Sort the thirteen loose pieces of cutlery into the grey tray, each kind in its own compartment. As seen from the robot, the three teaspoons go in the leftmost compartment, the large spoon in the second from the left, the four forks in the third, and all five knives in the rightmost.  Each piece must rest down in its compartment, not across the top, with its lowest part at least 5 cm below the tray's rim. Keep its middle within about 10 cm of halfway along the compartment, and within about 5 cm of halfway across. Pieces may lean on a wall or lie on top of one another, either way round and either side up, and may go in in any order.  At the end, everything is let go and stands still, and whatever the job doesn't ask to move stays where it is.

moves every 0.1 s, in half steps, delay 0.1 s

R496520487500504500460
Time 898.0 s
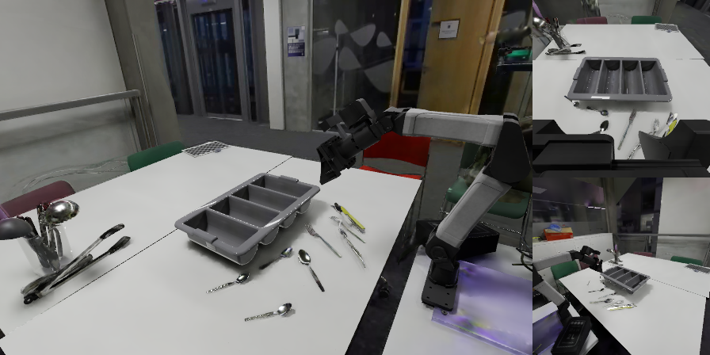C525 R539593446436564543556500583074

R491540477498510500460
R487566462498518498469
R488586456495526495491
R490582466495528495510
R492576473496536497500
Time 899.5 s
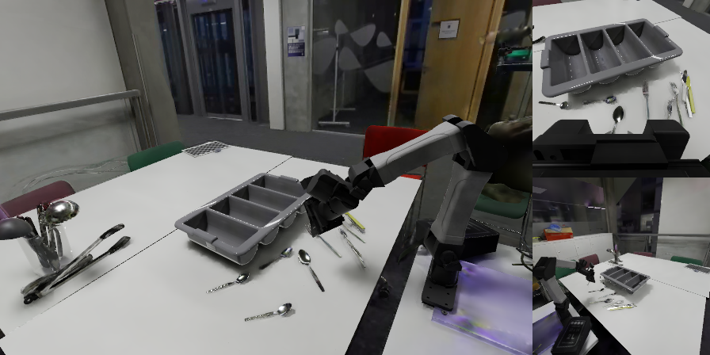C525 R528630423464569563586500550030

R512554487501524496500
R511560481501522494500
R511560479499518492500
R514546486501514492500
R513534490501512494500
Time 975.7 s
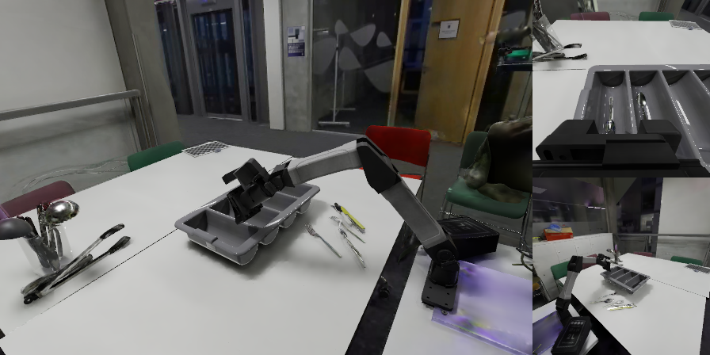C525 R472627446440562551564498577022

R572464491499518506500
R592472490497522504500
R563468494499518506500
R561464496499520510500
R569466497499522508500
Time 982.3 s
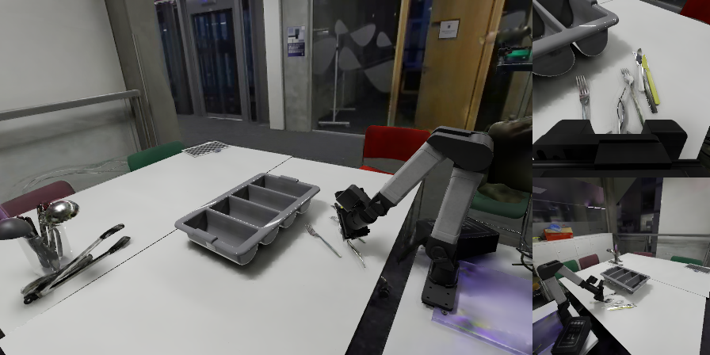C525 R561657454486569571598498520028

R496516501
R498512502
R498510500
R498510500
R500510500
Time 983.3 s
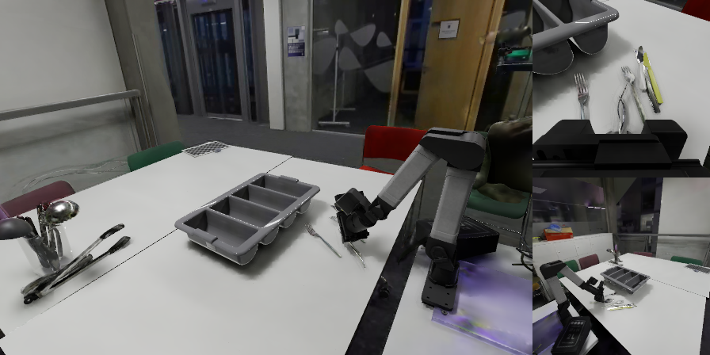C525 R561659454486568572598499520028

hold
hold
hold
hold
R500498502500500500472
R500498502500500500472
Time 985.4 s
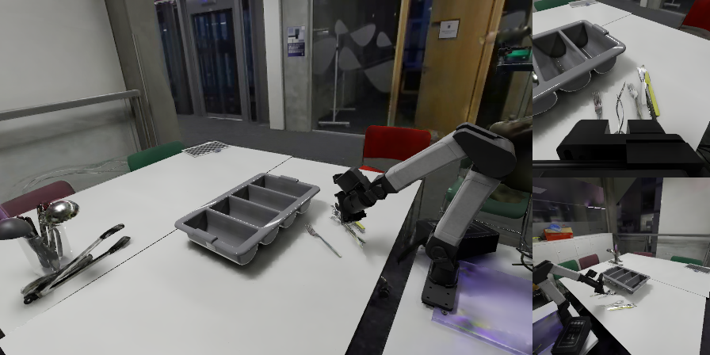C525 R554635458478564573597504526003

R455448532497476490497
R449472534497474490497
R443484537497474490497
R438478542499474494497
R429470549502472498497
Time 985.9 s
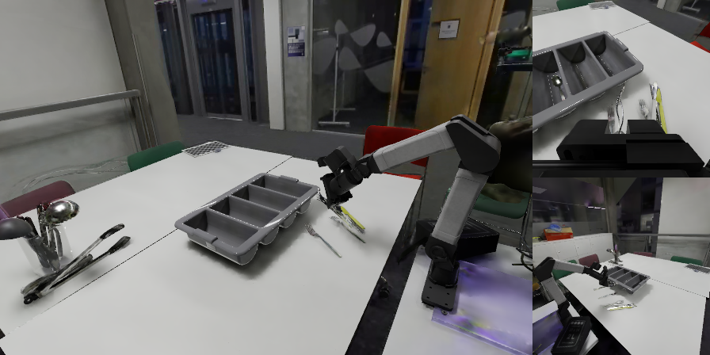C525 R543628465470567568592501540003

R449474536504480501497
R449474536504480501497
R444476539504478501497
R429470551504474501497
R448476540504480503497
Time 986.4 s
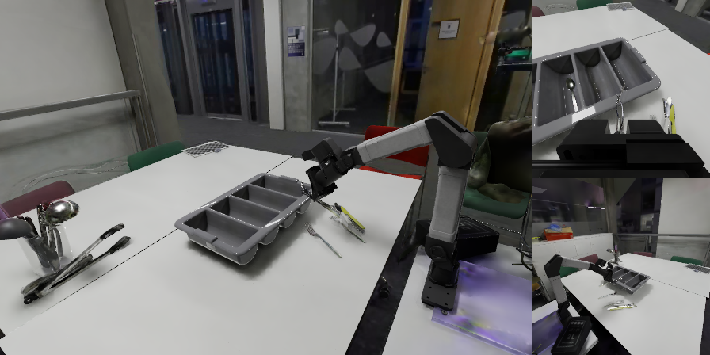C525 R531623473461566563585501552003

R449474538504480501497
R447478537502478500497
R431474549502474500497
R451480538504480501497
R451480534502480500497
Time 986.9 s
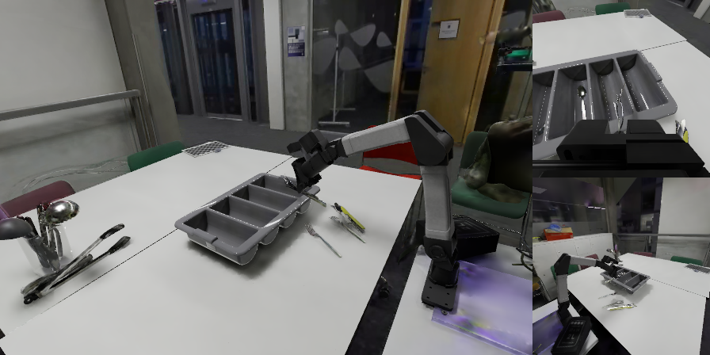C525 R518619481451565558577501563003

R449480534502480498497
R433476548502476498497
R429478551502476500497
R431482549502478498497
R438488544500480498497
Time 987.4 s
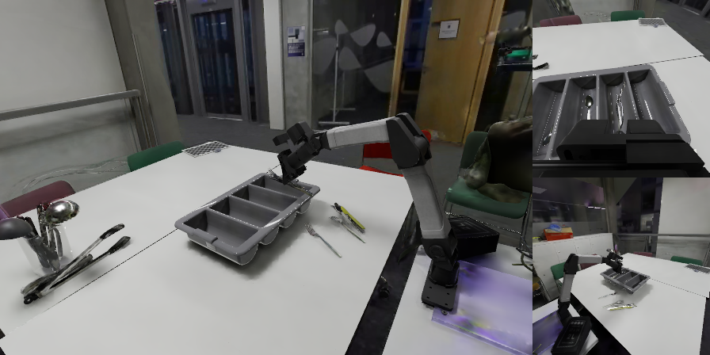C525 R505614490443563553568501573003

R438498542501480496497
R440506544499480496497
R448512540499484496497
R452530540499488496497
R455546536497492494497
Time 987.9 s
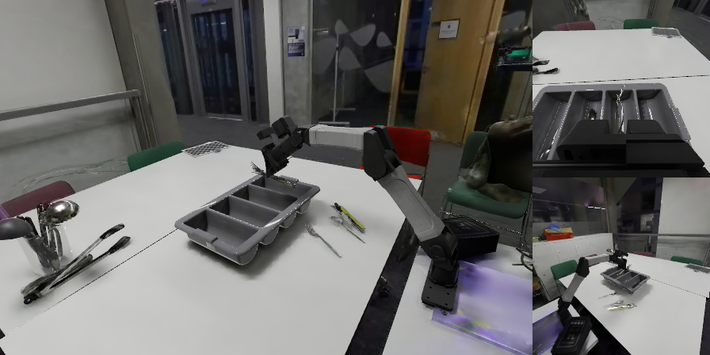C525 R491612499436561547560500580003

R464544530497494494497
R477566519497496494497
R495586507493498491497
R500570502495500493497
R495552507
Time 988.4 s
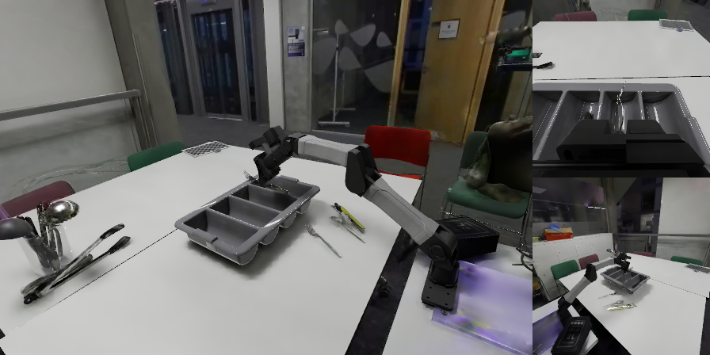C525 R487627502439568542557501582003

R486544516507500507497
R488544515509500507497
R485528518511500509497
R484518518513500512497
R485514518511500511497
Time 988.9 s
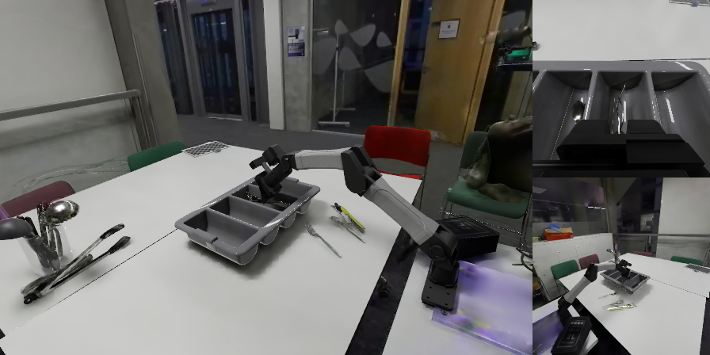C525 R487644501441571540557501582003

R486516516511500509497
R486514516511500509497
R488506517509502509497
R490512515507502507497
R490514513507502507497
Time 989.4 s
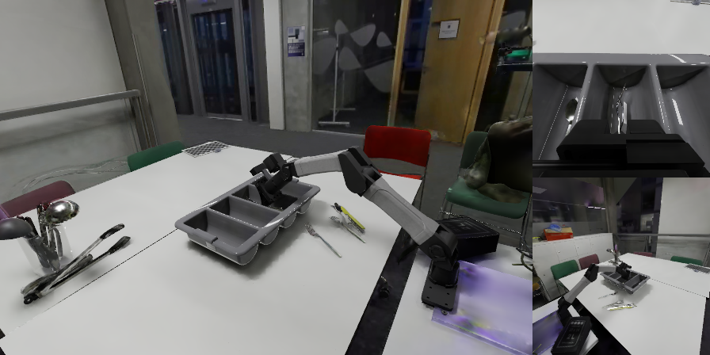C525 R486649502440569541557501582003

R492520511507502505497
R495528507
R497526508
R494522511
R496522512
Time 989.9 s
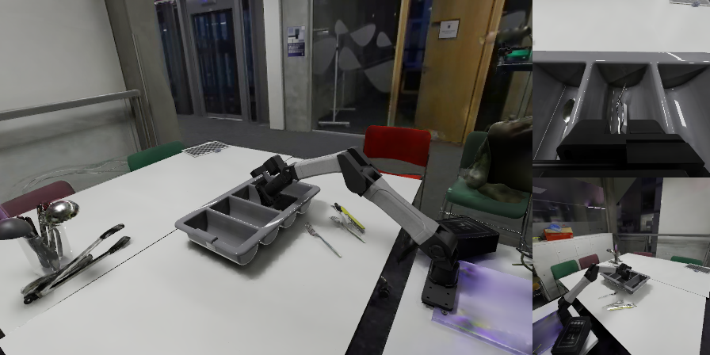C525 R486651502439567542557501582003

R497526510
R497532508
R499532506
R501530506
R501524506
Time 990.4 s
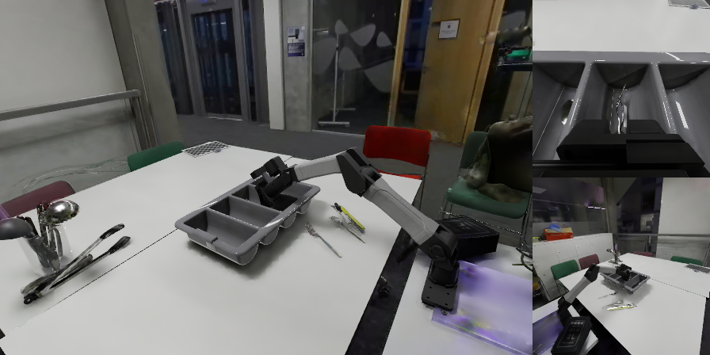C525 R485653502439567542557501582003

R499520508
R499518508
R501518506
R502514502
R502506502
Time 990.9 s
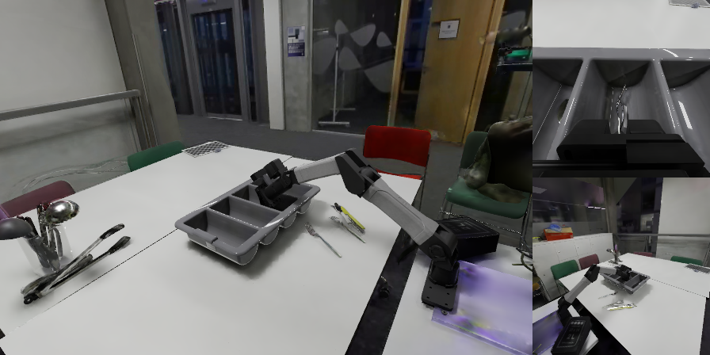C525 R485656503439567542557501582003

hold
R499494504
R498496502
hold
hold
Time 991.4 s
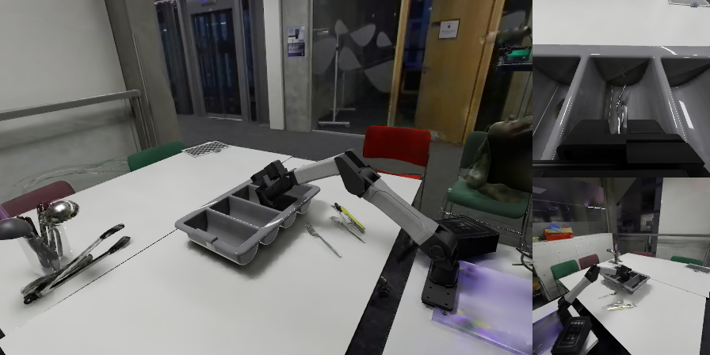C525 R485656503438566543557500582003

hold
hold
hold
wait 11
R502500498498500500518
R502498498498500500518
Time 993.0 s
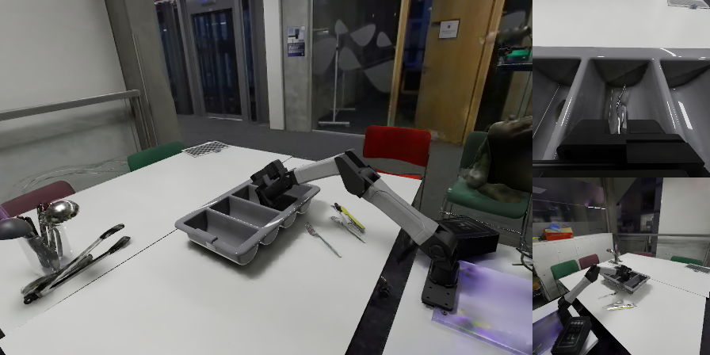C525 R485655503438566543557500582004

R507472495500500500517
R513448490500500502500
R525410481
R536370474502500502500
R549336464
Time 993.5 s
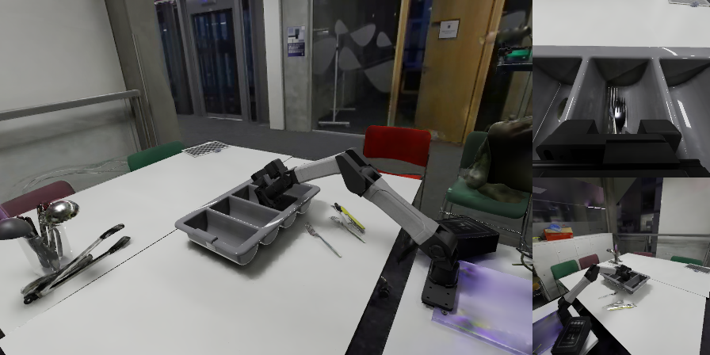C525 R487651501440568542557500582021

R538362475505500507500
R549372466503502504500
R560416457498506500500
R578452442493510493500
R583458436493514493500
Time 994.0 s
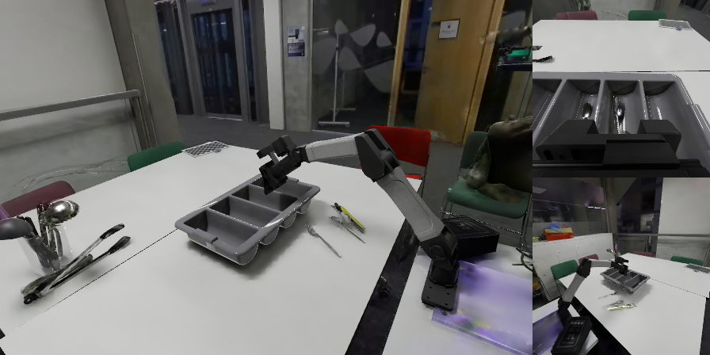C525 R494628495437564545558499582021

R560462456496514497500
R559464453498516502500
R563470448497518504500
R575478435496520501500
R551472450499518506500
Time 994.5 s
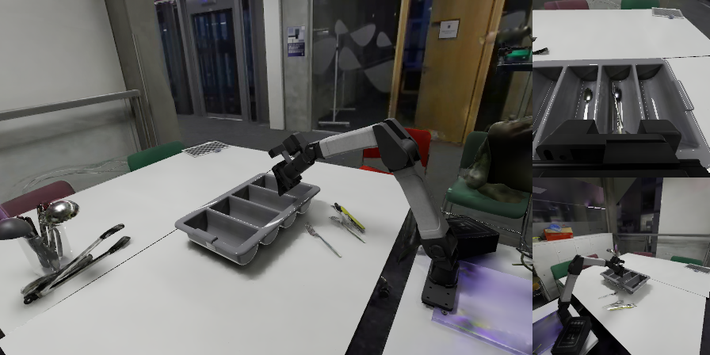C525 R510627485446570547565499576021

R542466453503518508500
R545470449505520509500
R561478437501522506500
R549478450501518508500
R546484454503520508500
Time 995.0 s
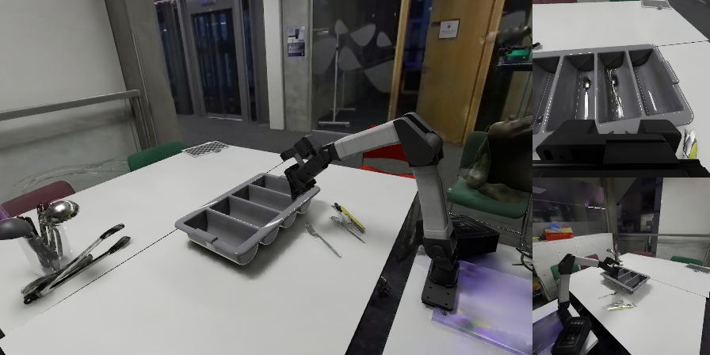C525 R519626476451570552571498570021

R551496452503522508500
R562508440501524506500
R547504452501518506500
R542510459503520508500
R541520461503520510500
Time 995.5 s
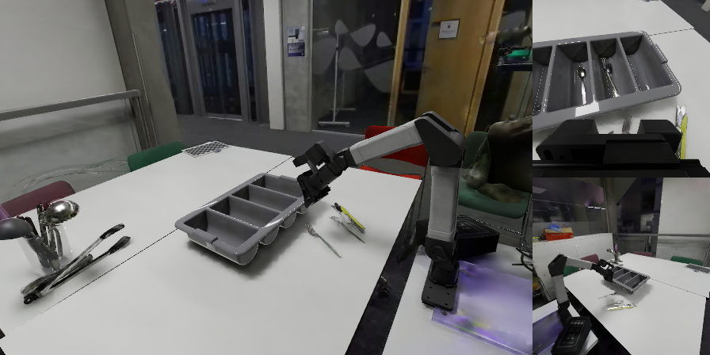C525 R530629466457570557578497562021

R553536452501522508500
R539526461501518506500
R528524471503516508500
R519518478506514513500
R521522479506512513500
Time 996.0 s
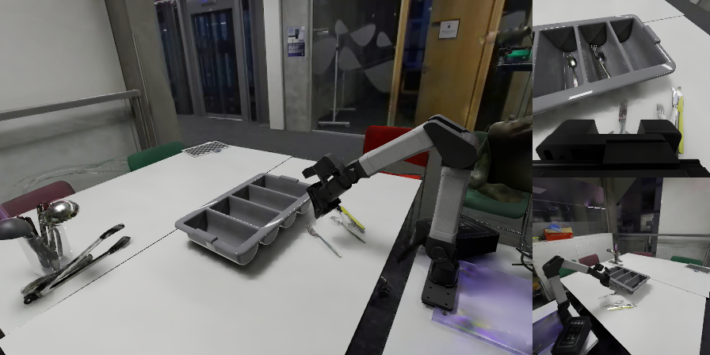C525 R537637460463572559583497556021

R521522479505512511500
R512510485505510511500
R508504489504508513500
R505500491504506513500
R506502489505506511500
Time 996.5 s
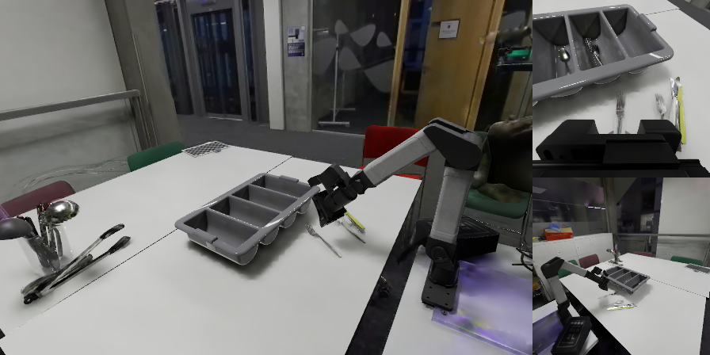C525 R541643457465571561585497553021

R508504487505504509500
R508504487503504508500
R508504487503504508500
R506500489503504508500
R503496490503504508500
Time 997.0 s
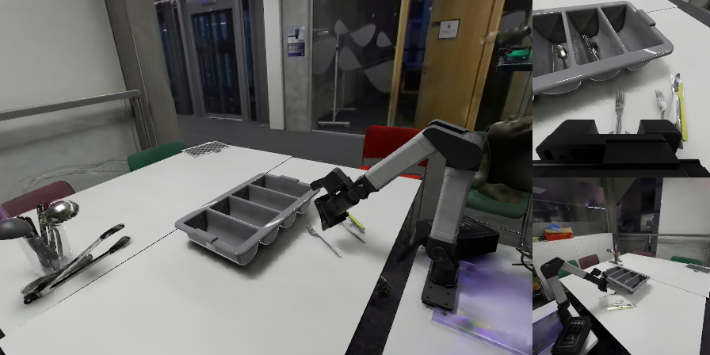C525 R542645456465571561585496552021

R503494492503504508500
R503492492503504508500
R503492492503502508500
R503494492501502508500
R503492492501502508500
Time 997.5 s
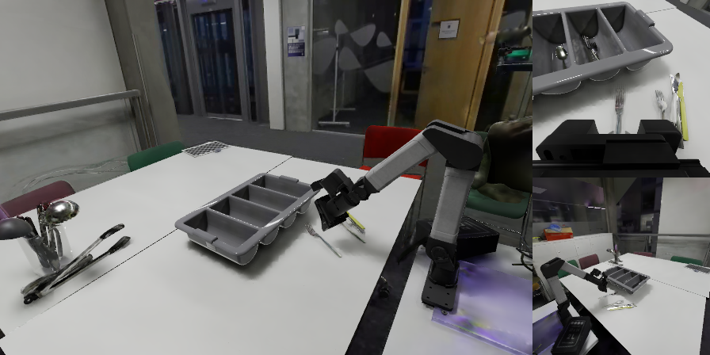C525 R542645456465570562586497552021

R501494492501502506500
R499496496
hold
hold
hold
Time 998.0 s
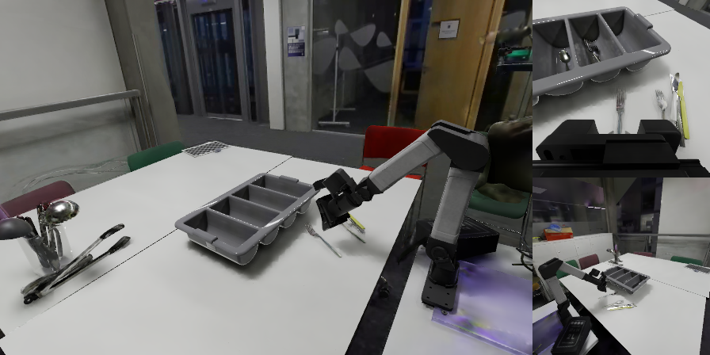C525 R542644455463569563586499551021

hold
R497510510500502500507
R491520521500502500507
R486532530500504498500
R481546534498506498500
R484546532500506498500
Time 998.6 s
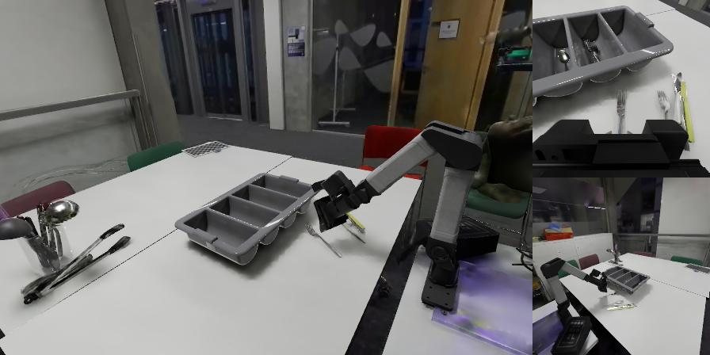C525 R541651456465570562586498550029

R482532532502506502500
R480514530503504504500
R482512526503504504500
R487514521503502504500
R489516519
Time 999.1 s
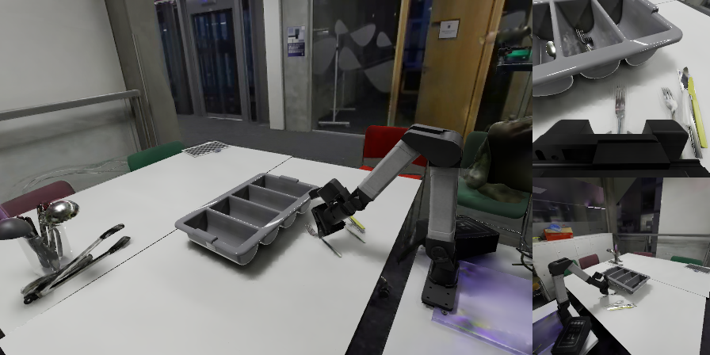C525 R540655458465570563587499549029

R492514515
R498518512
R501524508
R505526507
R508528503
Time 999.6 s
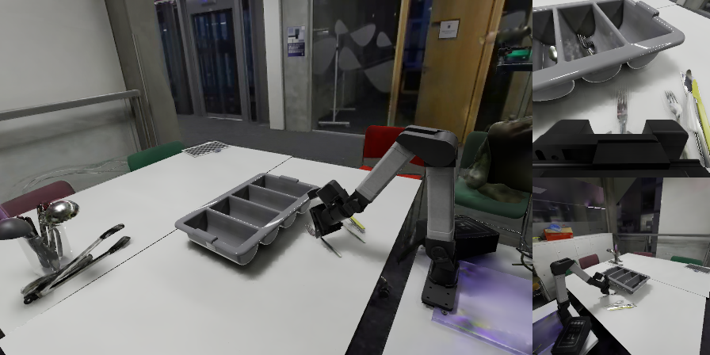C525 R538656460464567564587500549029

R510528501
R508524503
R508522503
R508518503
R508518503
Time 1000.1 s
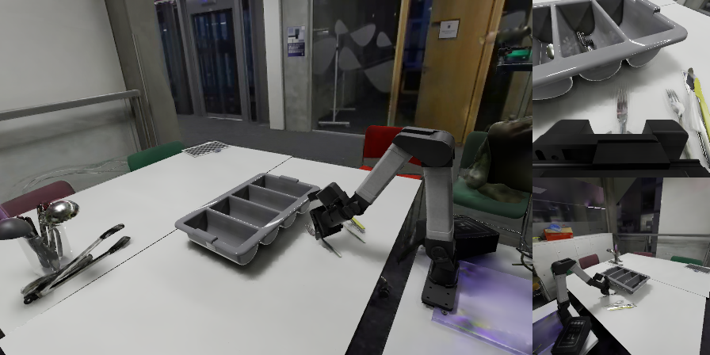C525 R538657460463567564587500549029

R508518503
R508518503497502496500
R508516501
R506508503
hold
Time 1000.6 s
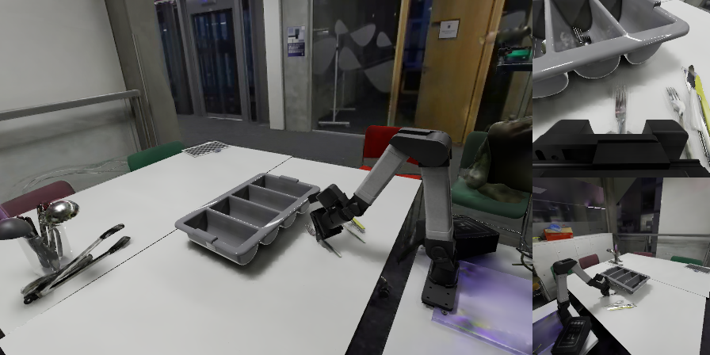C525 R539659460465569564587499548029

hold
hold
hold
hold
R498500498500500500471
R498500500500500500471
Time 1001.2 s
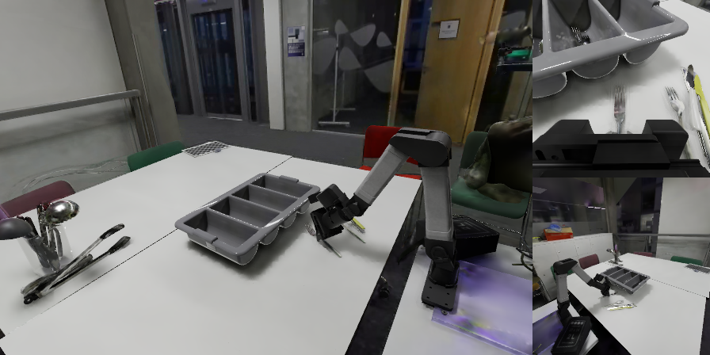C525 R539659460465569564588499548015

R498500498500500500485
R498500500500500500494
R498500500500500500494
R498500500500500500494
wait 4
R509476493503500504494
R520454486505500507494
R533414476507498509494
R540380471509496511494
